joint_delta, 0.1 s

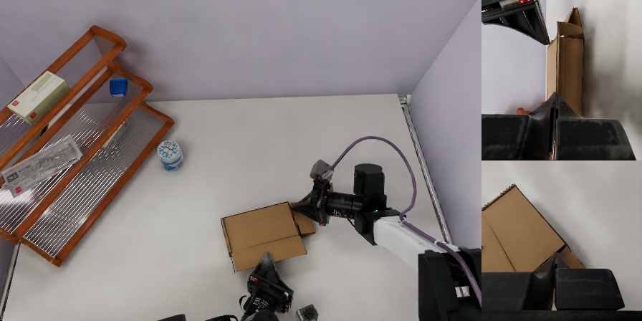R joints 3 102 47 10 -58 -27, 363 -150 68, 33 87 -37, 88 -43 -20, 0. L joints -76 117 41 58 -42 67, 236 -72 63, 82 -52 -23, -30 -4 -95, 1. Camera 58 13 918, 46 -3 -89, -4 -100 1

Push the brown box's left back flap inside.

R500507489503500500500 L500500500500500500499
